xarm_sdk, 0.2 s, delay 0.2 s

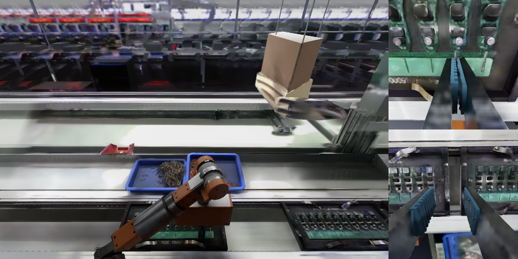R 394 -682 111, 26 0 -96, 0 -100 0, 33. L 382 -23 15, 0 1 -100, 0 -100 -1, 1. Base. Camera 53 2 607, 85 -1 -53, -1 -100 0
right.set_servo_cartesian([394.1, -681.7, 111.4, 179.8, -15.3, -0.1])
right.set_gripper_position(321)
left.set_servo_cartesian([381.7, -22.7, 14.8, -179.3, -0.1, 0.2])
left.set_gripper_position(13)
base.move(0.0, 0.0, 0.0)

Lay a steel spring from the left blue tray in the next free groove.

right.set_servo_cartesian([394.0, -681.7, 111.3, 179.8, -15.3, -0.1])
right.set_gripper_position(324)
left.set_servo_cartesian([381.6, -25.5, 14.4, -179.3, -0.1, 0.2])
left.set_gripper_position(0)
base.move(-0.1, 0.2, 0.0)
